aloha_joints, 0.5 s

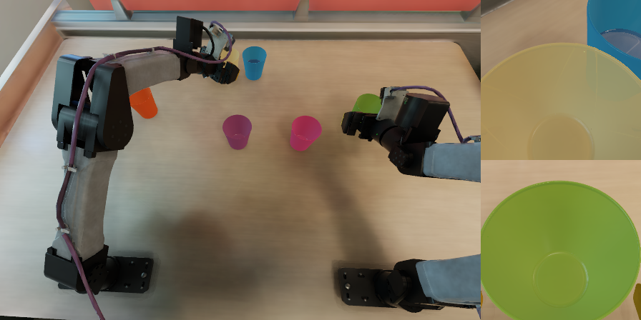R joints -3 98 35 28 0 0, 414 -333 58, 81 -4 -59, -6 -100 0, 92. L joints -16 147 115 -7 21 15, 618 77 52, 60 -53 -59, -66 -75 1, 68. Camera 53 -2 549, 41 4 -91, 4 -100 -2
[-0.271, 2.563, 2.005, -0.127, 0.361, 0.264, 0.73, -0.056, 1.715, 0.608, 0.481, 0.001, 0.002, 0.99]

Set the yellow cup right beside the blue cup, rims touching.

[-0.280, 2.619, 2.072, -0.101, 0.334, 0.243, 0.70, -0.057, 1.828, 0.684, 0.531, 0.003, 0.000, 1.00]
